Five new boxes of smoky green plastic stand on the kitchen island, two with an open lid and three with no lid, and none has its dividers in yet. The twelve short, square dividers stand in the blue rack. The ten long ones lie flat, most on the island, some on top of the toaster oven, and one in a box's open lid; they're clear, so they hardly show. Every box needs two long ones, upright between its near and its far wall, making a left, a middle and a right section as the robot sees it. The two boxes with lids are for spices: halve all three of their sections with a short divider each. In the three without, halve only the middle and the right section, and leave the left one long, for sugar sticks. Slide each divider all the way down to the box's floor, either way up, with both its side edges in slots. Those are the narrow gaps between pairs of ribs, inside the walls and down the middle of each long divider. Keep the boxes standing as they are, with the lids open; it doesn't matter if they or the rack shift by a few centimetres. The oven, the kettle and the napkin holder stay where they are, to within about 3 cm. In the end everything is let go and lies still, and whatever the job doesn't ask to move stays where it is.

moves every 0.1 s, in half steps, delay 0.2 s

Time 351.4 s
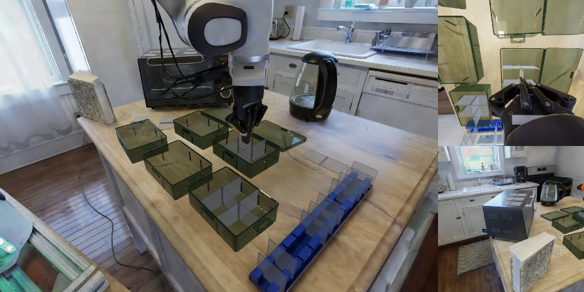C533 R514582382500600501578500563002e420452347

R504508501
R504506501
R504504501
hold
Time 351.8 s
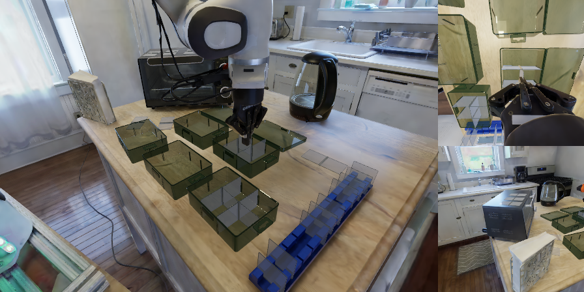C533 R514583382500600501578500563002e421453347

hold
hold
hold
hold
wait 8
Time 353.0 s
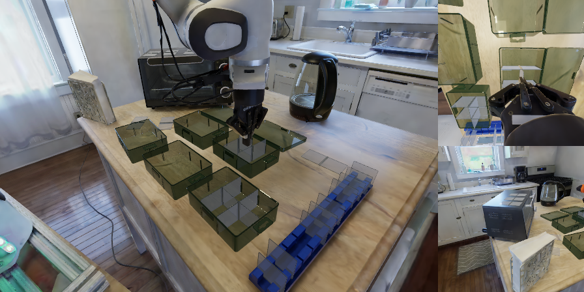C533 R515584382500600501578499563002e421453347

hold
R498502499
R498506499
R498512499
R498514499
R500516500
R502516501
R502512501
